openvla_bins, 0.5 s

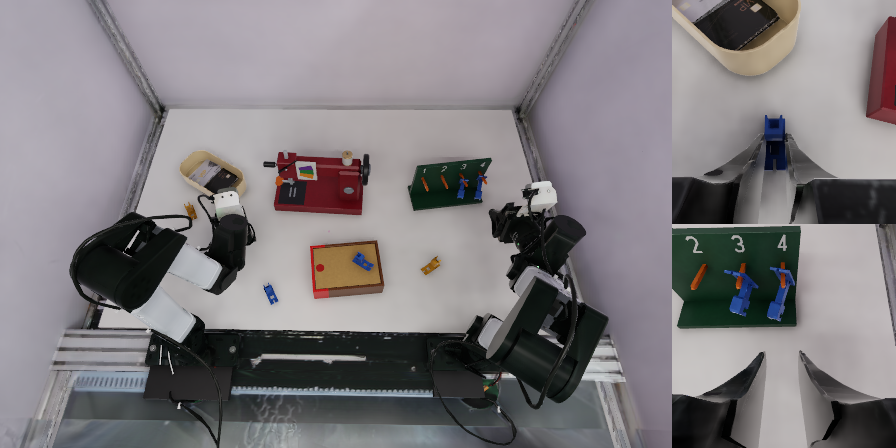R 389 -28 874, -11 -72 69, 99 -11 4, 24. L -252 -7 967, -16 -61 77, 98 -18 7, 14. Camera 874, -1 -48 -88

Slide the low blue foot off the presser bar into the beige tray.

128 128 128 128 128 128 73 128 128 128 128 128 128 0
